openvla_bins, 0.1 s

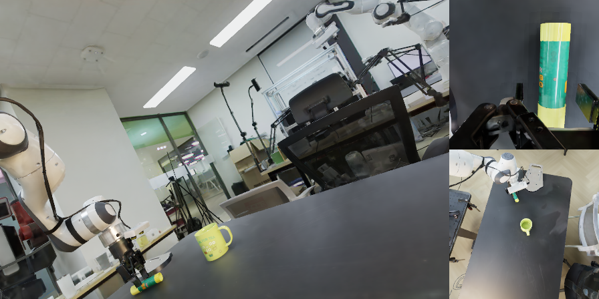R -300 475 826, 57 82 -8, -5 -6 -100, 58. Camera 242, -47 -88 6

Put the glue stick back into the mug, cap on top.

126 130 128 127 128 123 168
